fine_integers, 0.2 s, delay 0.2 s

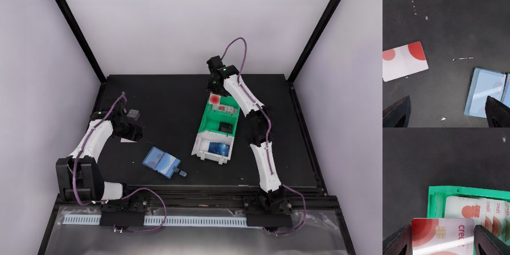R 521 -101 148, 44 2 -90, -18 -98 -11, 53. L 281 284 126, 29 -18 -94, -28 -96 10, 66. Camera -182 -3 965, 51 3 -86, 2 -100 -2
52148,-10138,14753,-29784,3063,-6916,5259,28130,28427,12573,29328,-3909,4738,6598

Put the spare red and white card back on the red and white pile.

52810,-12016,12466,-30341,4393,-6516,4856,28117,28428,12564,29331,-3898,4729,6580
